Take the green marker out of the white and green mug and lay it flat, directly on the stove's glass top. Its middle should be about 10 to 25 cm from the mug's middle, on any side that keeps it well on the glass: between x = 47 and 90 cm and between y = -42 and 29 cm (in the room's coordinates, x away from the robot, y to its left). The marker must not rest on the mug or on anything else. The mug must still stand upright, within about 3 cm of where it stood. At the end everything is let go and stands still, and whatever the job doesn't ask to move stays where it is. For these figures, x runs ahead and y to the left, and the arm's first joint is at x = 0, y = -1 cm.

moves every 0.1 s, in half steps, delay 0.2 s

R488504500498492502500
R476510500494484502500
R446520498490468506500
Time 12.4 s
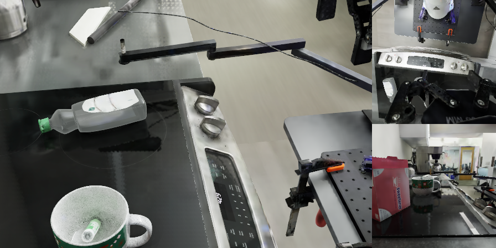C539 R548571374508599512522510403088e655508405

R422532498484454508500
R402542498480442508500
R390548500480436510500
R382550500480434510500
R380552498482432512500
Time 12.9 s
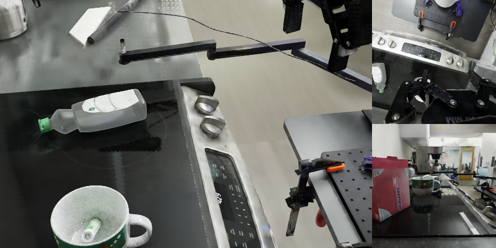C539 R537575374502600505542503409088e650506406

R376554496482432512500
R374554494482432512500
R370556490480432510500
R366556486478434510500
R358558484478434510460
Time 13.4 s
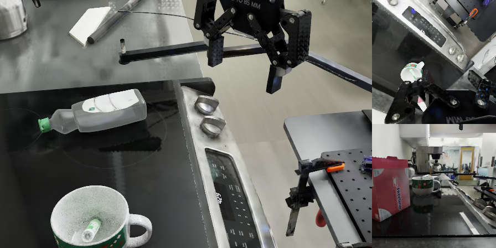C539 R517585374496600492575498434088e635501409

R352564484478436510460
R346570484480438510460
R342578484482442510465
R340590482484446510474
R338600480486448510484
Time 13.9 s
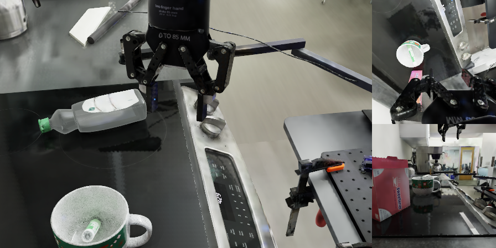C539 R496597372497597476595495468061e611499404

R346612478488456510494
R356620480492462510500
R384614482494474508500
R408606486496484506500
R434578486498492506500
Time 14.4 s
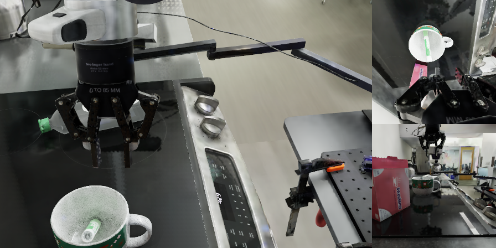C539 R473617369501594467600497496041e583505392

R452552488498496506500
R466522490496496506500
R474502492496498506500
R478492496496498506500
R480490496496498506500
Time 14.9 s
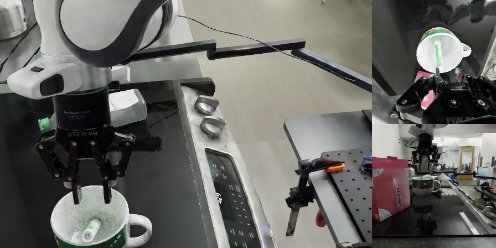C539 R466632367503595468600497500041e570513387

R482492496496498506500
R484492496496498504500
R486494498
R490498498
R494500498
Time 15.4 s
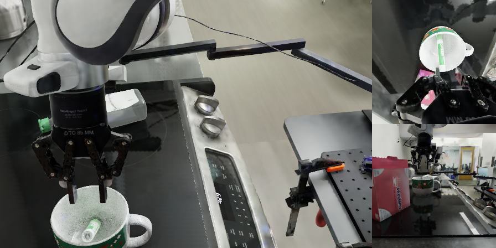C539 R464630367502594467600499501041e570513387

R498502498
hold
hold
hold
hold
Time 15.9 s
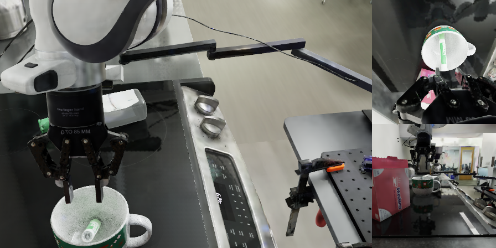C539 R463630367501594466600500502041e569514387

hold
R498508508500494500500
R496518516500488500500
R498548510500482500500
R500574502500478498500
R502582488498482498500
R500582480500488498500
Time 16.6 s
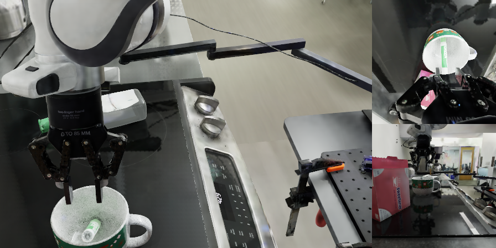C539 R463633368502594466600500507041e567515387

R496564482
R494548484
R494530488
R494520492
R496510496
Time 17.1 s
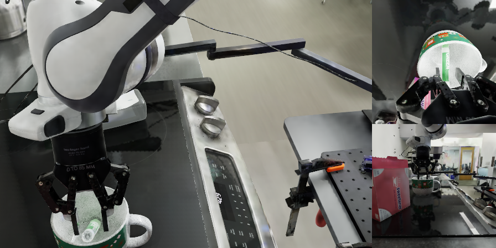C539 R464647365506594466599499514041e561521385

R496504500
hold
hold
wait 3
R500500500500500502460
R500500500500500500460
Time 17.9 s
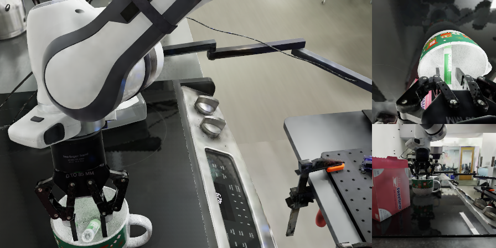C539 R463649365505594466599499514041e560522385

R502500500500500500462
R502500500500500500471
R502500500500500500481
R502500500500500500482
R502500500500500500482
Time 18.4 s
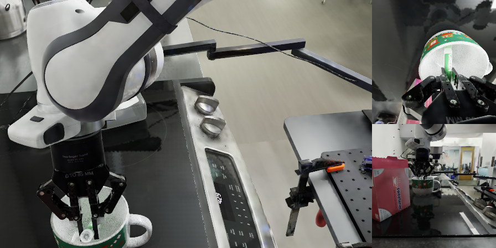C539 R463649365505594466599500514017e560522385

R502500500500500500482
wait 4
R504490496
R504480492
R506452486502500500490
R506424480506500500490
R510398484526502502490
R516382490544502504490
R522388502558502504490
R528402512562504504490
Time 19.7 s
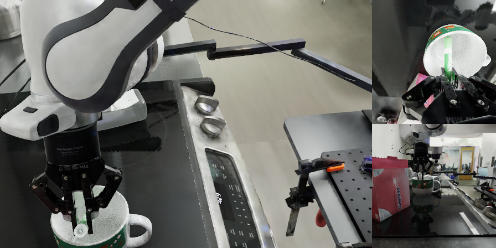C539 R462641363503596471599502515017e563519384

R530432526552506502490
R530458536540506500490
R526478538526508498490
R522486536518508496490
R520488528512506496490
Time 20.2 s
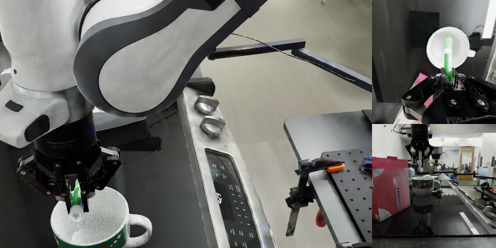C539 R463627361498600499599502516017e572513380

R518486522510506496490
R518486518508506496490
R518486516508506496490
R516486512506504498490
R512490506
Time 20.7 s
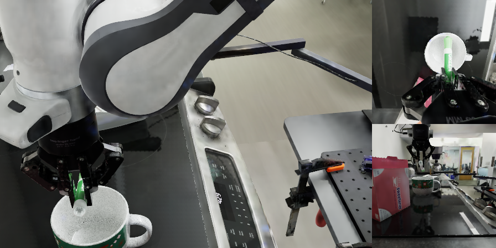C539 R463627364499600503599501515017e573513380

R508494502
R504498502
hold
hold
hold
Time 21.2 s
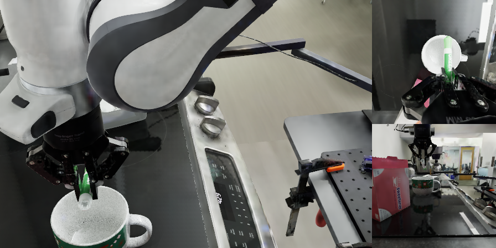C539 R465625365499600505599500513017e574512380

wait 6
R504502516506500502490
R510502534510500502490
R526506576522500504490
R540506610528500504490
R554516634532502506490
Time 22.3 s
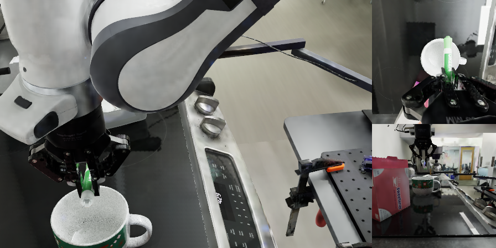C539 R466626369500600509599499514017e575512381

R562524644532502508490
R564546642528500510490
R564566636524500510490
R556596612516500508490
R548620592510500506490
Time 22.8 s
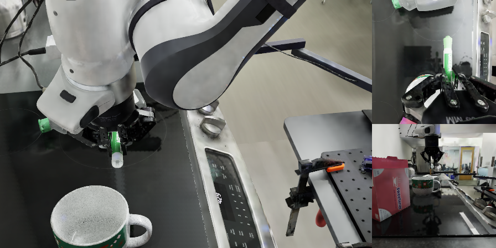C539 R474630396498595532599498513017e578509384

R530622560504500504490
R514622544
R498602526
R490586516
R486566506
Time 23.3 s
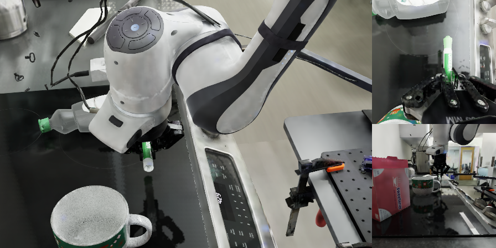C539 R483650411497593538599498514017e574511384

R486554502
R484540500
R482532500498502504490
R482522500498502504490
R480516500496502504490
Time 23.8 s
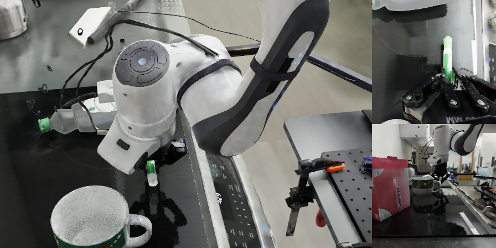C539 R484660412496592539599498515017e568516381

R480512500496504506490
R480510500496504506490
R482510500498504504490
R484510498
R484510500
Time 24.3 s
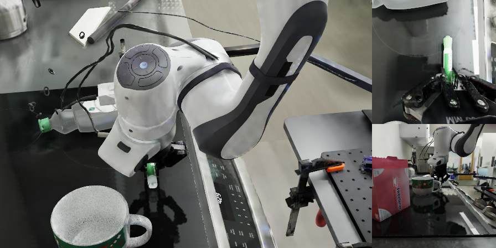C539 R484661412496592539599498515017e567517380

R488508500
R492506500
R498502498
hold
hold
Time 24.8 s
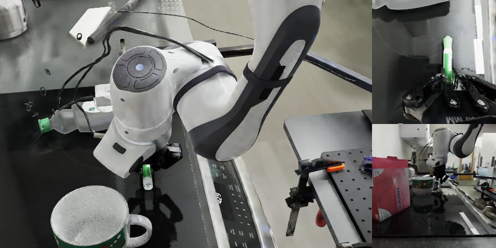C539 R482663413495592538599500513017e565518380

hold
hold
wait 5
R502498500500498500540
R502496500500498500540
R502496500500498500540
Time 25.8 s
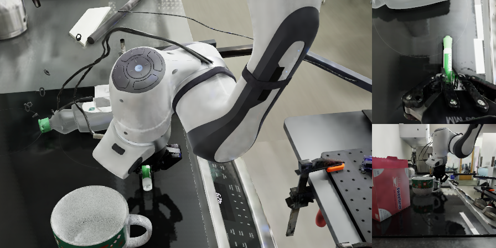C539 R482663412495592538599500513017e565519380

R502494500500498500540
R502482498500498500540
R504472496500498500540
R506444494500498500536
R510420492500500498526
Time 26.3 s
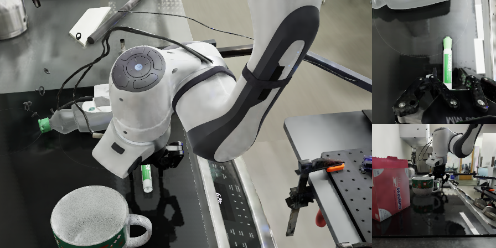C539 R481662412495592538599500513057e566518381

R516390492502500496518
R518370492502498496508
R520372494
R520384496
R522414502504496496500
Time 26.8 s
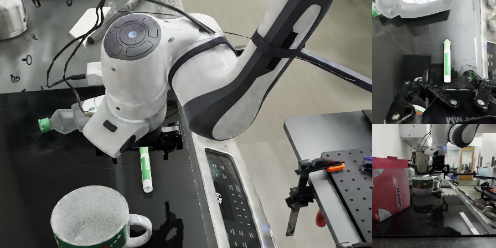C539 R480648409494593537599502512088e573512384

R522440506504496496500
R520468508504496496500
R518486512506496494500
R516496512506496494500
R514498512506496496500
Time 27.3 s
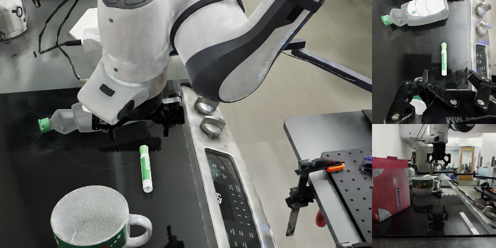C539 R481634407493593535599502512088e583506390

R512498512506496496500
R510496512506496496500
R508496510504498496500
R506496508
R502496504
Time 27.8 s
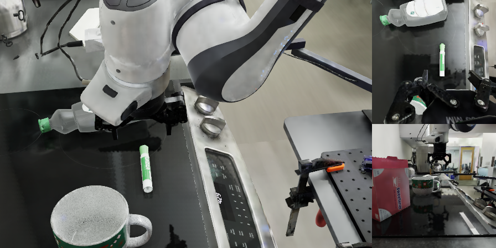C539 R482634408495593537599501513088e583505390

R500496502
hold
hold
hold
hold
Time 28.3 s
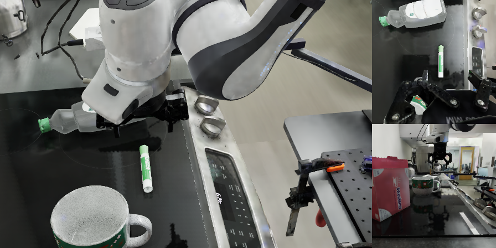C539 R482633408495593538599500514088e583505390

hold
hold
hold
hold
hold
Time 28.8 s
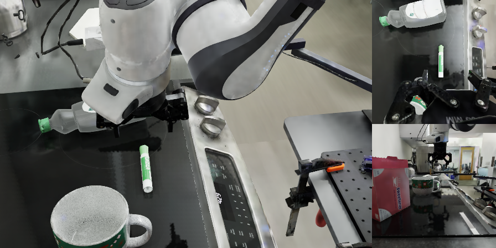C539 R482633408495593537599500514088e584505390

hold
hold
hold
hold
hold
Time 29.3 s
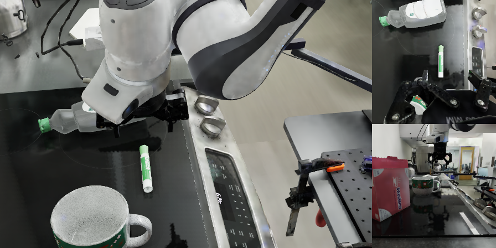C539 R482633408495593537599500514088e584505390

done
